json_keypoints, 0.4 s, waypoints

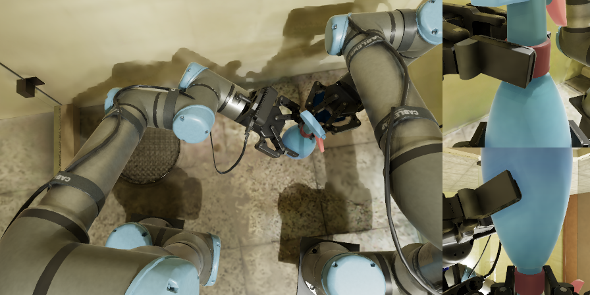R 308 -121 474, -74 66 -12, -67 -74 0, 31. L 305 -122 392, -27 -89 -37, -96 29 1, 77. Camera 78 -6 1171, 23 10 -97, 13 -99 -7
{"right": {"points": [396.5, -200.8, 488.5, 324.9, -102.3, 474.3, 291.1, -139.9, 474.2]}, "left": {"points": [337.6, -15.4, 436.4, 258.4, -107.6, 391.9, 351.1, -136.0, 391.4]}}

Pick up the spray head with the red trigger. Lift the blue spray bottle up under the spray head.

{"right": {"points": [402.1, -204.5, 488.1, 335.6, -100.2, 475.1, 291.5, -149.1, 474.6]}, "left": {"points": [336.7, -14.7, 435.5, 276.7, -112.9, 390.9, 331.8, -129.6, 390.8]}}
